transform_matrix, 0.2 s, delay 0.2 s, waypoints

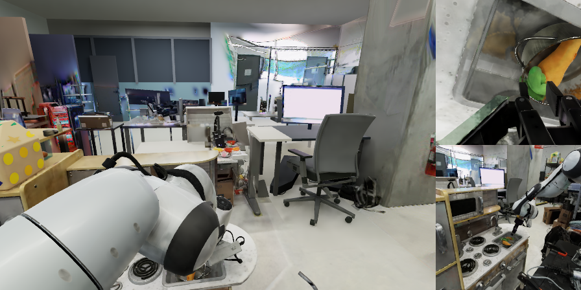R 716 -248 42, 31 19 -93, -48 88 2, 23. Camera -30 -242 744, 96 -8 -28, -9 -100 0
matrix: -0.822 -0.476 0.313 0.716 -0.437 0.879 0.189 -0.248 -0.366 0.019 -0.931 0.042; gripper: 0.023

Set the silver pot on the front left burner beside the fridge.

matrix: -0.817 -0.480 0.319 0.721 -0.443 0.877 0.185 -0.254 -0.368 0.010 -0.930 0.043; gripper: 0.022
